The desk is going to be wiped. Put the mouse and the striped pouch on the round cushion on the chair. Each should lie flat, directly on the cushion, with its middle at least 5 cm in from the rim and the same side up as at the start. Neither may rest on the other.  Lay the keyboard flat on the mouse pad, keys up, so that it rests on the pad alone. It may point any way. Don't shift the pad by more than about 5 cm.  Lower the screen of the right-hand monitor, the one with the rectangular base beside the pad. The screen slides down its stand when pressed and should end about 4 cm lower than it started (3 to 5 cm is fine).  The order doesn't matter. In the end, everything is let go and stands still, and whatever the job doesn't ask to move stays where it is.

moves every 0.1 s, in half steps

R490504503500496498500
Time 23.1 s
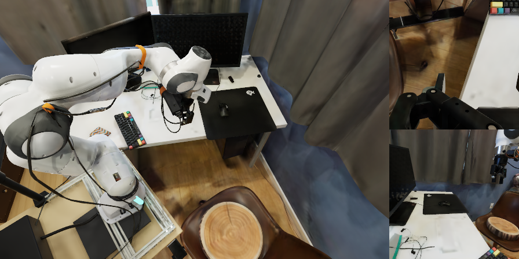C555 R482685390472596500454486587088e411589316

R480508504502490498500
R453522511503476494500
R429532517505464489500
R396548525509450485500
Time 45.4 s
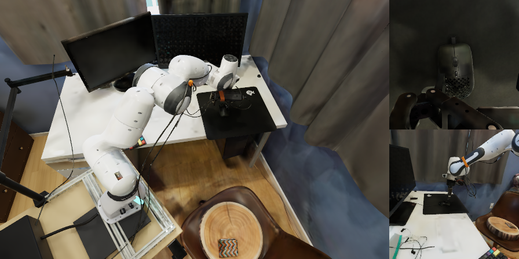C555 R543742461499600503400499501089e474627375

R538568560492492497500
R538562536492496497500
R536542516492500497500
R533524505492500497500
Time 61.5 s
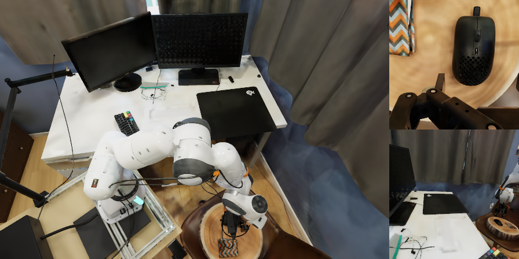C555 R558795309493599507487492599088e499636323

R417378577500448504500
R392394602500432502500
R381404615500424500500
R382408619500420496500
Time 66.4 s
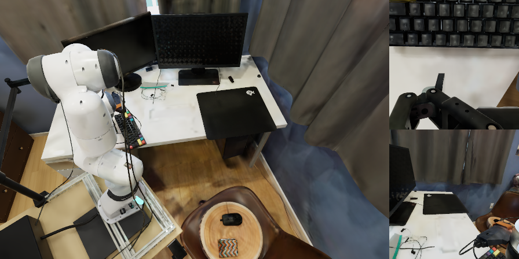C555 R384747419499600500552500415088e422593356

R504498498
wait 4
R506508497
R508518497502502500500
R510540497
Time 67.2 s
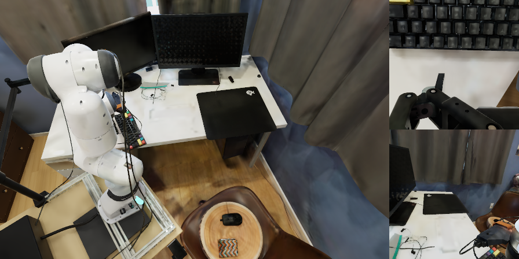C555 R385748418501600500553499415088e422594357

R508560497500506502500
R496570498500506504500
R486574497499504506500
R478564502499504508500
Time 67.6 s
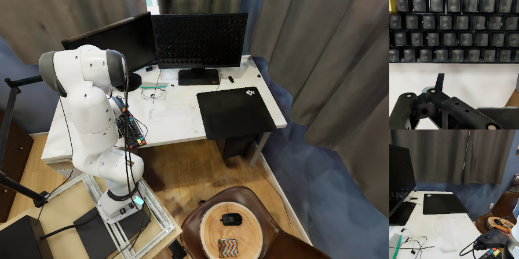C555 R388755417503600500551499414088e424597364

R477556508499502508500
R485540514501502506500
R494530519501502506500
R498520520
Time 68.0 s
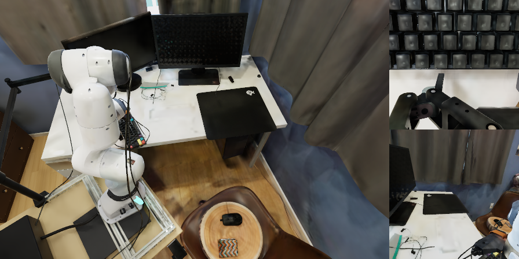C555 R388760417502600499551498414088e425600370

R500514520
R498510516
R495510515
R497508514
R497508514
R497508514
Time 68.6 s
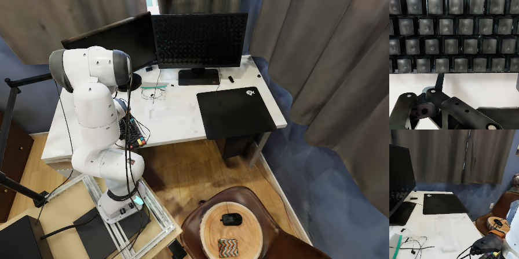C555 R389761418502600499550499414088e425601371

R497508514
R497508512
R499508510
R501504506
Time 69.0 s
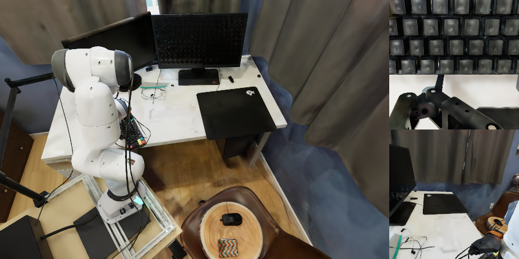C555 R388762419500600500550500413088e426602372

hold
hold
hold
hold
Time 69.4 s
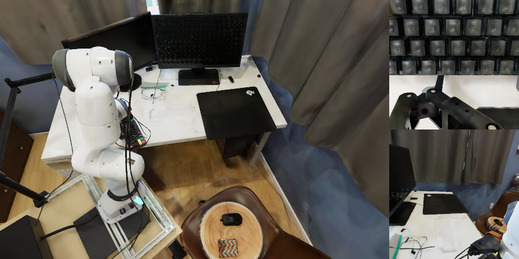C555 R388762420499600500550500413088e426602373

R506498503500504498500
R511498509500508498500
R518498514500516500500
R524498520500524500500
R529498523500530500500
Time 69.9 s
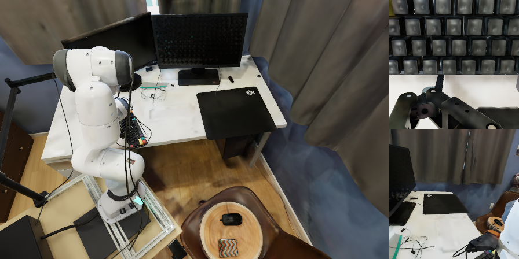C555 R390762422500600501546501411088e426602373

R533500525498534500500
R537500526498538500500
R541502526496542500500
R545502524496542500500
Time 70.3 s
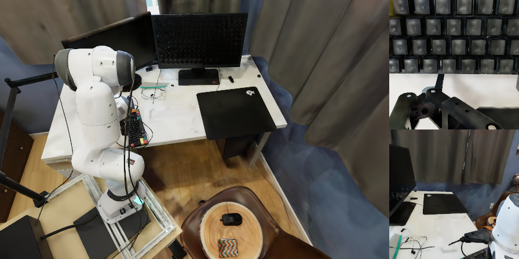C555 R395761427500600502533502406088e428602373

R548504519496542500500
R552504515494540499500
R552504513494540499500
R551504509494538499500
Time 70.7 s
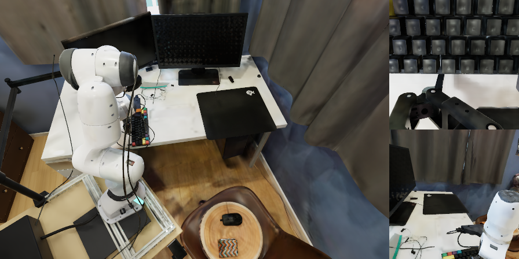C555 R402762431500600503518503402088e430603373

R553504507494536499500
R555502502494534501500
R554502498494534501500
R558504496494532499500
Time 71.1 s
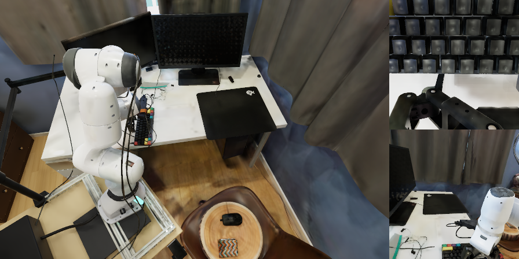C555 R409761434499600503505503400088e432603373

R557504492494530499500
R555504490494526499500
R555502486494524501500
R557502484494522501500
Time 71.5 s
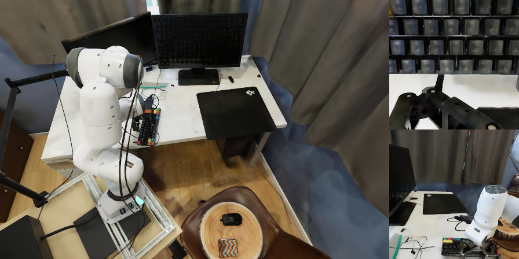C555 R417762435500600503495503400088e435603373

R558502482494518501500
R558500480494514501500
R556500476494512501500
R556500474494508501500
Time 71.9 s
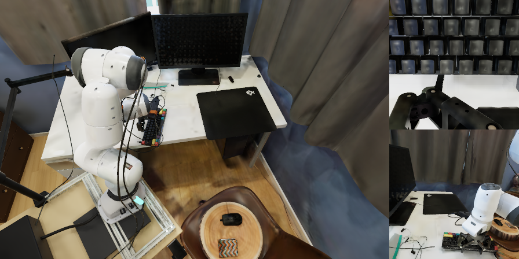C555 R425762435500600503490503401088e438603372

R555500470494506501500
R557500466494502501500
R500500500500500500500
R500500500
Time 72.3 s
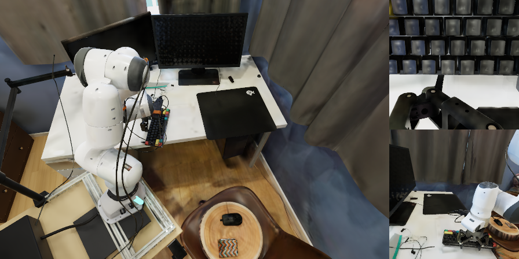C555 R429762435500600503490503400088e440603372

R492500501
R492500499
R492502497
R491502495
R498502496496504500500
R504502498494508501500
R514504499494514501500
R522504498492518501500
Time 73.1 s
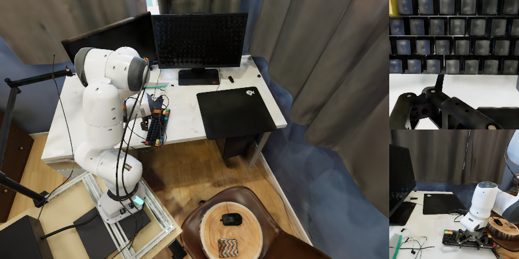C555 R430762437500600503490503401088e440603372

R533504493492522501500
R541502490492522501500
R549502483492518501500
R552502479492512501500
